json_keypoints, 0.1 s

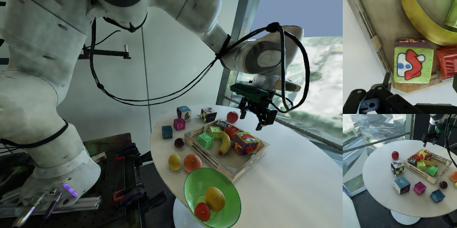R 711 -102 153, 3 1 -100, 17 99 1, 88. Camera 226 -364 427, 33 81 -48, 93 -36 2
{"arm": {"points": [707.3, -103.2, 273.2, 701.6, -155.5, 152.6, 719.8, -49.3, 153.8]}}

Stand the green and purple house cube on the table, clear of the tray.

{"arm": {"points": [717.3, -106.7, 266.3, 706.0, -159.7, 146.4, 728.3, -53.8, 146.3]}}
